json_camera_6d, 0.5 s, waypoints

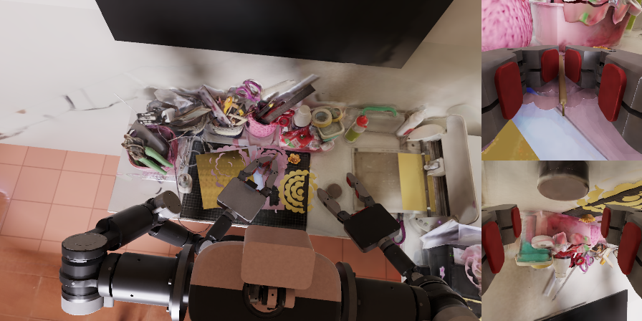R 340 89 1293, -41 -62 67, -89 43 -15, 106. L 120 1 1350, 57 -68 46, 81 55 -18, 13. Camera 1296, 1 -33 -94
{"right": {"position": [0.340, 0.089, 1.293], "rotation": [0.195, 0.658, 0.728, -0.892, 0.427, -0.147], "gripper": 0.106}, "left": {"position": [0.120, 0.001, 1.350], "rotation": [0.132, -0.476, -0.870, 0.814, 0.553, -0.179], "gripper": 0.013}}

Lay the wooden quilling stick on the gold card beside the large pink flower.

{"right": {"position": [0.340, 0.089, 1.293], "rotation": [0.195, 0.657, 0.728, -0.892, 0.427, -0.146], "gripper": 0.106}, "left": {"position": [0.122, 0.001, 1.350], "rotation": [0.128, -0.481, -0.867, 0.813, 0.552, -0.186], "gripper": 0.011}}
